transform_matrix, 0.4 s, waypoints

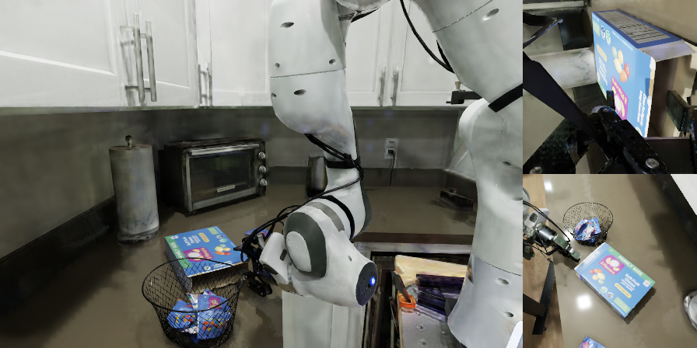R 499 -76 74, 85 -44 -28, -22 20 -96, 52. Camera 204 519 447, 36 -90 -23, -93 -37 0
matrix: -0.478 -0.216 0.851 0.499 -0.875 0.199 -0.441 -0.076 -0.074 -0.956 -0.284 0.074; gripper: 0.052

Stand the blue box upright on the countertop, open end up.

matrix: -0.454 -0.229 0.861 0.494 -0.884 0.239 -0.402 -0.065 -0.114 -0.943 -0.311 0.066
